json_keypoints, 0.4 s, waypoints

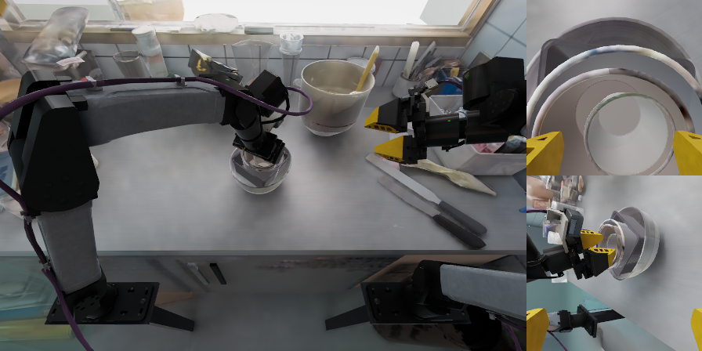R 276 -243 254, 39 77 -50, 10 -57 -81, 92. L 345 -2 137, 39 -21 -90, -50 -87 -1, 68. Camera -75 1 568, 61 -1 -79, 0 -100 1
{"right": {"points": [228.3, -336.0, 313.4, 269.9, -211.1, 299.4, 281.2, -275.2, 208.3]}, "left": {"points": [297.9, 23.0, 244.2, 323.3, -40.2, 136.1, 366.7, 35.8, 137.3]}}

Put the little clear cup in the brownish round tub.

{"right": {"points": [228.2, -336.0, 313.4, 269.6, -210.7, 299.8, 281.2, -275.5, 207.9]}, "left": {"points": [293.4, 26.4, 286.3, 318.5, -36.5, 177.9, 362.1, 39.8, 179.3]}}
